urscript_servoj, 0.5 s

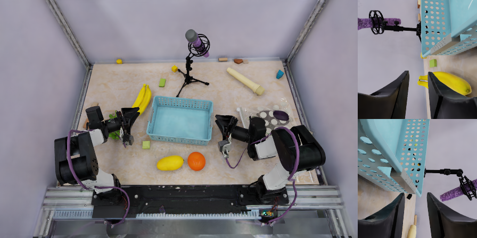R joints 10 93 14 62 -53 -97, 313 -135 98, 43 88 -17, 20 9 98, 30. L joints 14 87 30 18 79 118, 341 226 130, 38 -91 -14, -23 5 -97, 27. Camera -159 13 964, 48 3 -87, 0 -100 -3
servoj([0.1664, 1.6155, 0.2382, 1.0890, -0.9208, -1.6861]) # right
rq_move(166) # right
servoj([0.2413, 1.5191, 0.5265, 0.3143, 1.3740, 2.0592]) # left
rq_move(176) # left

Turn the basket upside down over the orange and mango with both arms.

servoj([0.2237, 1.7033, 0.2678, 1.1328, -0.8968, -1.6707]) # right
rq_move(167) # right
servoj([0.2413, 1.5191, 0.5265, 0.3146, 1.3725, 2.0591]) # left
rq_move(178) # left
